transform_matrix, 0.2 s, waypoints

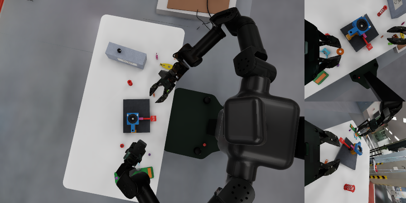R 384 -78 76, 46 75 -47, 71 -63 -30, 56. L 401 222 91, -14 -30 -94, -92 38 2, 31. Camera 368 57 1193, 2 -11 -99, -98 -22 1
right matrix: 0.526 0.713 0.464 0.384 0.198 -0.633 0.749 -0.078 0.827 -0.303 -0.474 0.076; gripper: 0.056
left matrix: -0.356 -0.924 -0.142 0.401 -0.873 0.383 -0.300 0.222 0.332 0.017 -0.943 0.091; gripper: 0.031

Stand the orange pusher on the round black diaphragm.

right matrix: 0.527 0.713 0.462 0.384 0.193 -0.630 0.752 -0.078 0.828 -0.307 -0.469 0.076
left matrix: -0.260 -0.961 -0.093 0.417 -0.910 0.276 -0.309 0.192 0.323 0.004 -0.947 0.133; gripper: 0.000
